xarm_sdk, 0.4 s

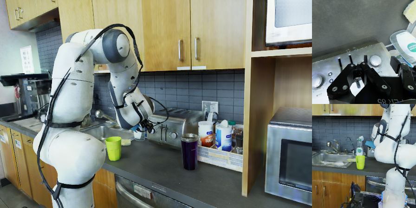R 604 254 132, 58 25 -77, 7 93 36, 55. Camera -253 -549 488, 75 63 -17, 64 -77 -5
arm.set_servo_cartesian([604.2, 253.8, 132.3, 155.4, 31.6, 162.2])
arm.set_gripper_position(535)

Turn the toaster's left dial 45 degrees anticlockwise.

arm.set_servo_cartesian([618.6, 256.6, 124.1, 155.4, 31.7, 162.1])
arm.set_gripper_position(531)
